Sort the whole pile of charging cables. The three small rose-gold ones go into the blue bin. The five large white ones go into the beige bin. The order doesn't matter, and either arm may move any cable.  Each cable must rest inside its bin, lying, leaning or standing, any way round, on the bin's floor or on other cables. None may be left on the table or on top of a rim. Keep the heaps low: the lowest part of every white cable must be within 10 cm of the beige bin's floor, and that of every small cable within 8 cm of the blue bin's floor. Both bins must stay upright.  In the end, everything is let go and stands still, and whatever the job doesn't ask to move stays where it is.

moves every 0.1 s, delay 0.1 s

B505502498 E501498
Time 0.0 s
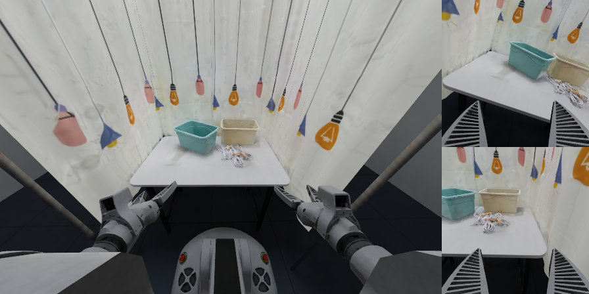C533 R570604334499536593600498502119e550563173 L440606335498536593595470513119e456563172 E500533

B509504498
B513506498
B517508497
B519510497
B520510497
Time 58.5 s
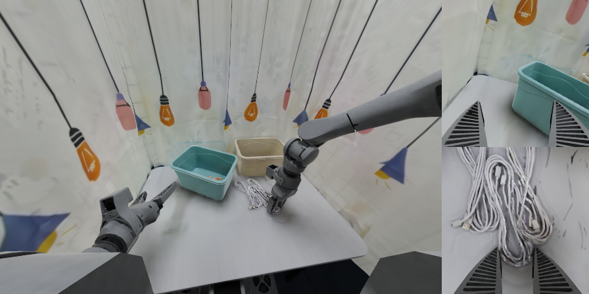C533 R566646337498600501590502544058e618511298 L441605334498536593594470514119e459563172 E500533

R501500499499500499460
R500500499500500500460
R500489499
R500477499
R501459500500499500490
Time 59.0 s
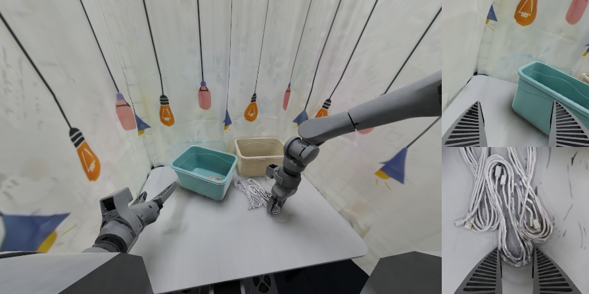C533 R566644337498600501590502544057e619510297 L441605334498536593594470514119e459563172 E500533

R501448500500497500490
R501442502502494500490e507480484
R501441503502492500490e506482484
R500452502502493500490
R500462503502493500490
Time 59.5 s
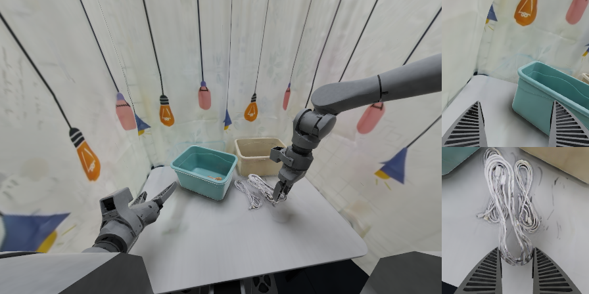C533 R567619337498600502585501552057e621501291 L441605334498536593594470514119e459563172 E500533

R498479502501496500490
R500492502
R500498501
R500498500
hold
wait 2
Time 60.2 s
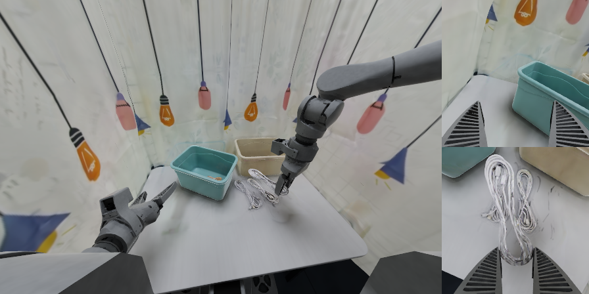C533 R566612337498600503583500556057e621497290 L441605334498536593594470514119e459563172 E500533

hold
hold
R500484502500498500490
R501469505500496500490
R505460525502491500490
R509459542503488499490
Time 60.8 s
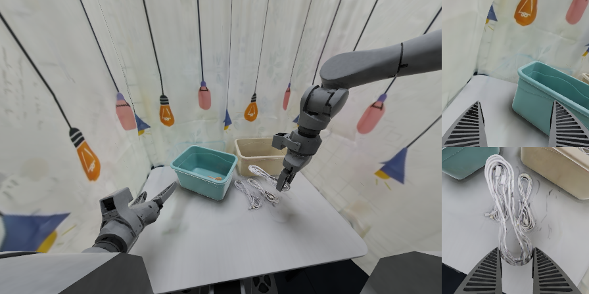C533 R566603340498600504580500560057e620495290 L441605334498536593594470514119e459563172 E500533

R515476550502486498490e486505522
R517493554501484498490e485507523
R515499561501480498490
R515500571502477498490e481498520
R516500580503473498490e478497521
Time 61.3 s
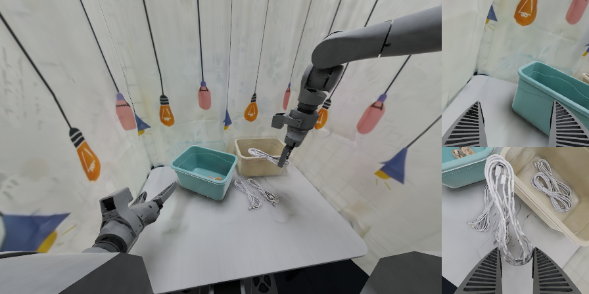C533 R572593364498600509564494576057e614496298 L441605334498536593594470514119e459563172 E500533

R519500583503470496490e476501524
R519505579502470494490e474512528
R516513570502474495490e474524530
R511532554502481497490
R511545546502485497490
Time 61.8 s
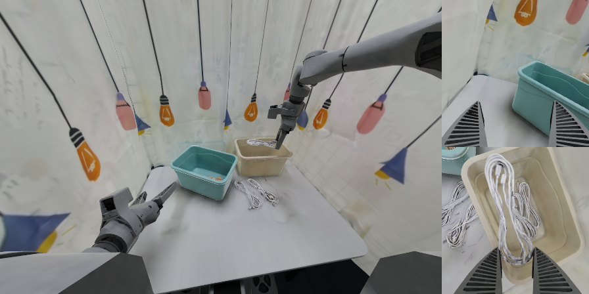C533 R580595401498599516528485595057e604501308 L441605334498536593594470514119e459563172 E500533

R506559531501489497490
R502567520501491498490
R501571510499495499490
R500571504497498499490
R499557500497499499515
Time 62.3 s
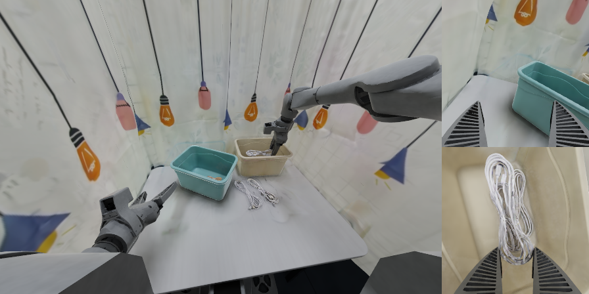C533 R583622416499598518514482597057e597521316 L441605334498536593594470514119e459563172 E500533

R499543498498499500515e488537503
R499523499499499500514e495521500
R502514494
R500505496
R500504497
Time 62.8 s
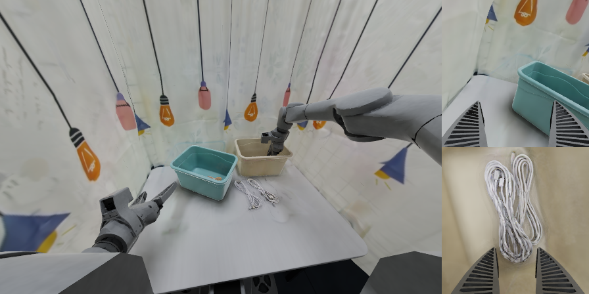C533 R583635416499599517513483598070e592533318 L441605334498536593594470514119e459563172 E500533

R500503497
R500503497
R500503498
R500502499
hold
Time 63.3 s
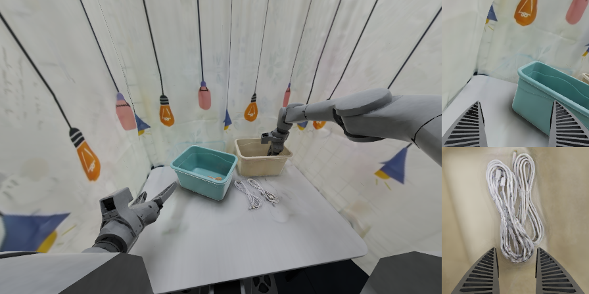C533 R583636416499599516513484598070e592533318 L441605334498536593594470514119e459563172 E500533

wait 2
R500485500
R499470500501500500500
R500448504504501500500
R501435505506502500500
R498429501505506501500
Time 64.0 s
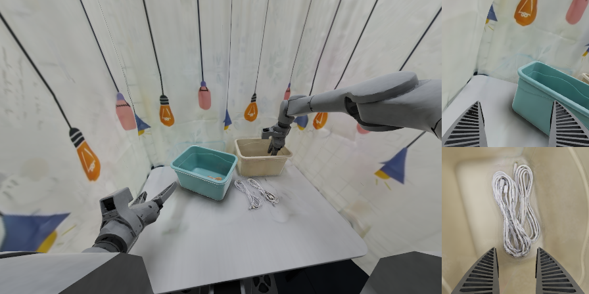C533 R582624414499598517512483598070e596524317 L441605334498536593594470514119e459563172 E500533

R494430495503509502500
R483445478498512503500e506471493
R474459465494513504500e502477495
R472479455495515503500
R467489452498517503500
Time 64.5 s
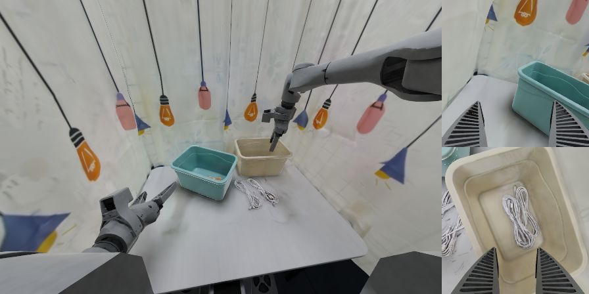C533 R573600403497599514531487594070e601508313 L441605334498536593594470514119e459563172 E500533

R468494449499518503494
R470496448498518503494
R473500446497518502492
R475504445497518502500
R469503445498519502493
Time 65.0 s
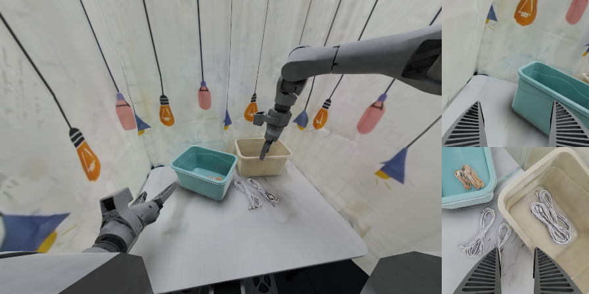C533 R555599378494599511558494581061e604506310 L441605334498536593594470514119e459563172 E500533

R463502439498521502495e504464485
R463521442497523502494e503469487
R463537449498525502500e502481492
R476555468498524501500e501503500
R490567486499521500500
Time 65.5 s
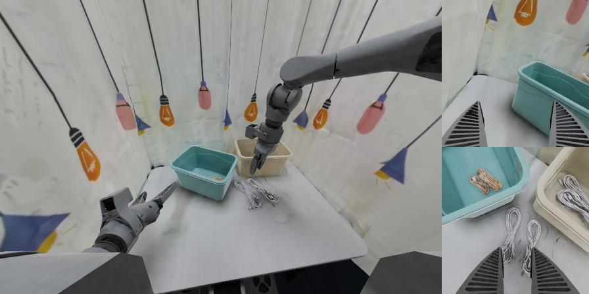C533 R541610359491599509576501565051e605502308 L441605334498536593594470514119e459563172 E500533

R496556500500509500500
R496543502
R499524501
R500508500
R501500502
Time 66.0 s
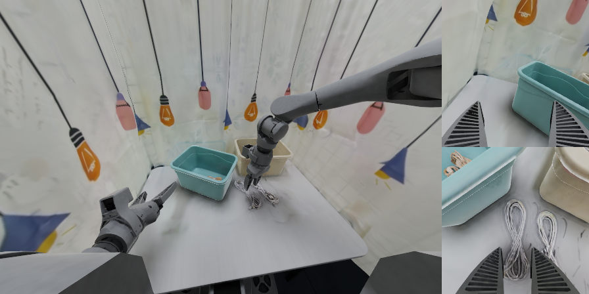C533 R539631357492599509584502554051e604511311 L441605334498536593594470514119e459563172 E500533

R501500502
R501500502
R501500502
R501500502
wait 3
R499509502499501501500
R498519503
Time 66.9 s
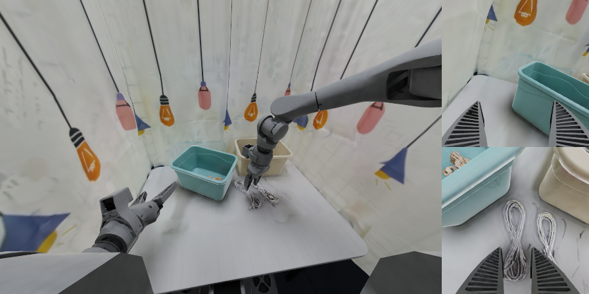C533 R539631358492599509584502554051e604511311 L441605334498536593594470514119e459563172 E500533

R497529503498500502500
R496535502498499502500
R497528501
R496519500e498517502
R497508500500500501460e500511500
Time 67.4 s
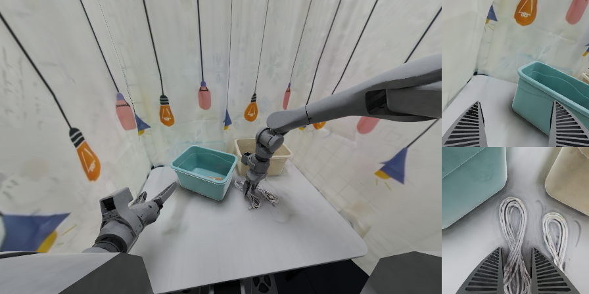C533 R538644360490599507584505554051e602519313 L441605334498536593594470514119e459563172 E500533

R500504498500500500460
R500500499500500500471
R500500500500500500480
R500500500500500500480
R500500500500500500480
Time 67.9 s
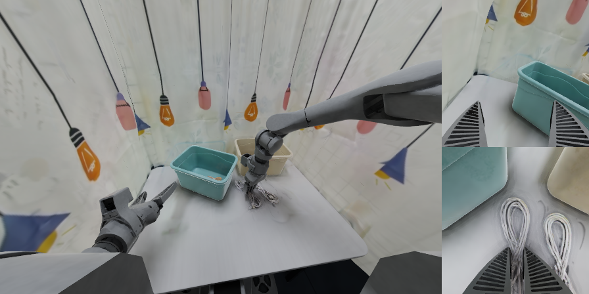C533 R538646360489599507584505554021e603521313 L441605334498536593594470514119e459563172 E500533

R502488498
R504476496
R507458495501498500490
R510446495502495500490
R511440497503491500490
R511438499504488500490e516479483
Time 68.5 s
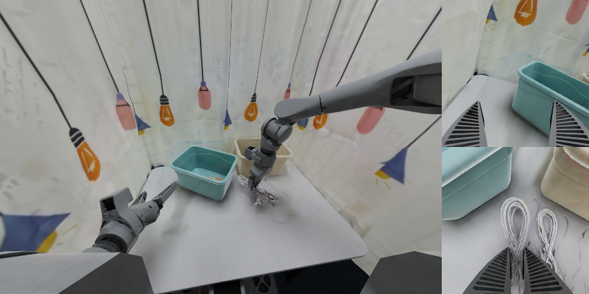C533 R542630356489599507581504559021e608513309 L441605334498536593594470514119e459563172 E500533

R511449504504489499490e512486487
R511463504503491499490
R506479504502495499490
R502492502
R500497501
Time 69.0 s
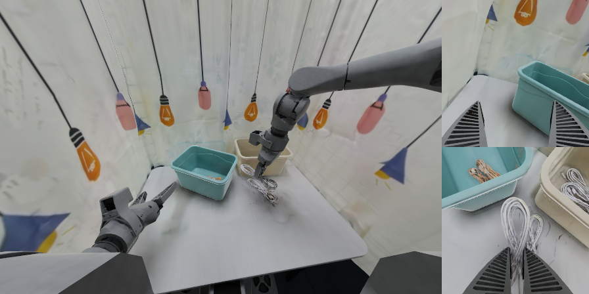C533 R545612357489599510571500570021e612507304 L441605334498536593594470514119e459563172 E500533

R500497501
R500498501
R500498500
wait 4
R502485502501497500490
R505471505502495500490
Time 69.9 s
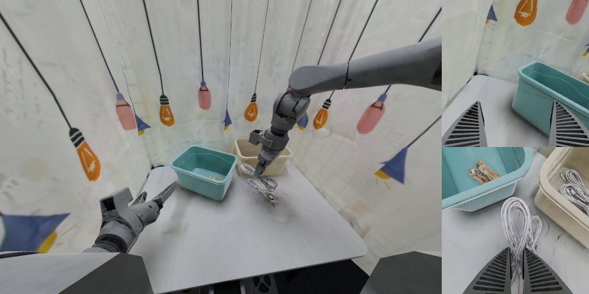C533 R546610357489599511571500571021e612506304 L441605334498536593594470514119e459563172 E500533

R512464527504489499490
R517465545505484498490
R521481549504481497490e493492504
R521489555505477496490e494485500
R520488569508470495490e493486501
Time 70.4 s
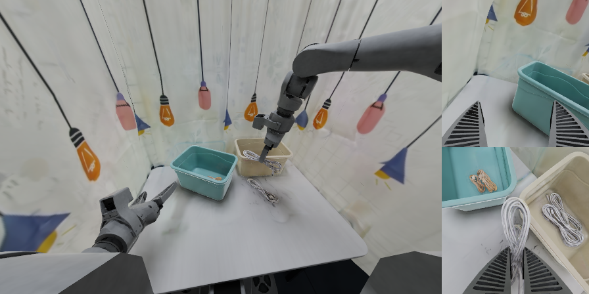C533 R552597372489598515554493584021e610505305 L441605334498536593594470514119e459563172 E500533

R520489575509466494490e492494504
R522499574509465492490
R521507570508467492490
R512523558506475494490
R509536551505480495490e482540521
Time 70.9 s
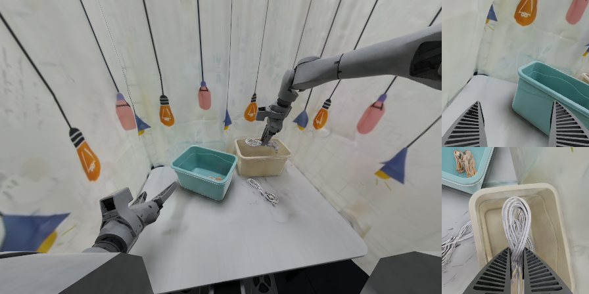C533 R561596407489596525507475597021e605506309 L441605334498536593594470514119e459563172 E500533

R507550540503485496490e479548521
R504561530501490497490
R500566521500495498490
R495567515
R495555506499499500515
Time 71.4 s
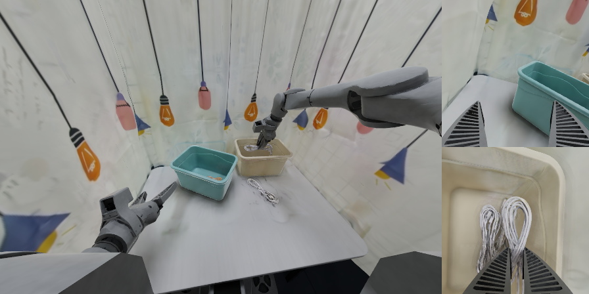C533 R564619426489595529488470595021e594526318 L441605334498536593594470514119e459563172 E500533

R495541500498499500515
R498522499499499500514
R498511497
R500504498
R502503498
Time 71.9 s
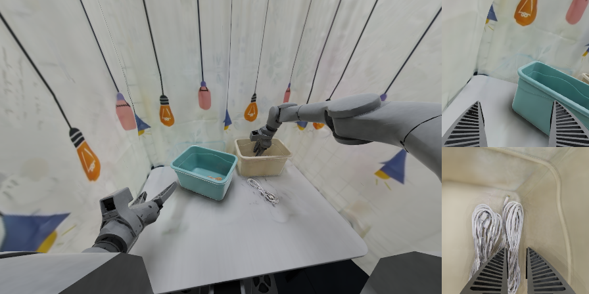C533 R562632428488595528487471595033e587537319 L441605334498536593594470514119e459563172 E500533

R502503499
R503502500
R501502499
R499502498
hold
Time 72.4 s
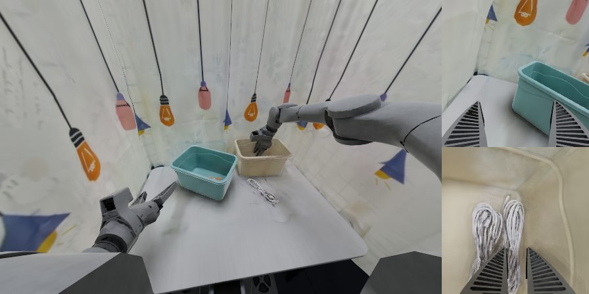C533 R562632427488595528487471595033e587537319 L441605334498536593594470514119e459563172 E500533

hold
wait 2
R502486497
R503472494
R507454488
R508444480500502500500
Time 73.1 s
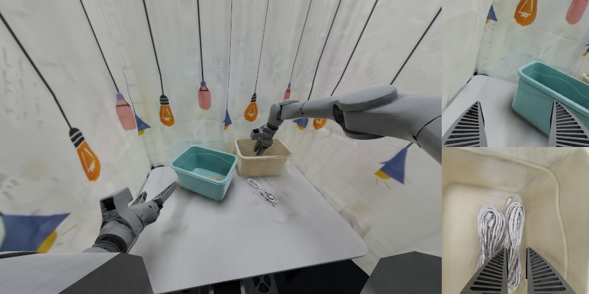C533 R563626424488596527486471595033e592531318 L441605334498536593594470514119e459563172 E500533

R508442472498507501500
R507446465496512502500
R507457455494516503500e527473479
R507464449494518503500e525480479
R507477443493521503508
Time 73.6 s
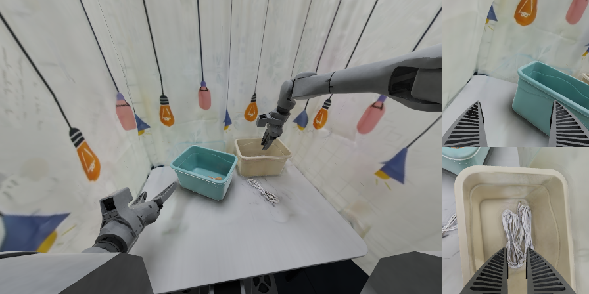C533 R566603406490597522504478597033e606513310 L441605334498536593594470514119e459563172 E500533

R504484440492523503508
R504492440492524502513
R504498440492524501511
R505509440491524500515
R505519440491524499511
